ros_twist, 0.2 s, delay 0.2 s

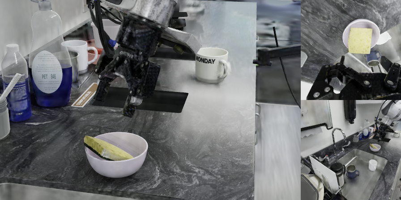R 541 -191 129, 28 33 -90, -76 65 0, 88. Camera 316 518 448, 20 -91 -38, -98 -21 0

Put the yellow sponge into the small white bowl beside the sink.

twist: {linear: {x: -0.001, y: -0.001, z: 0.002}, angular: {x: 0.00, y: 0.00, z: 0.00}}
gripper: {position: 0.088}
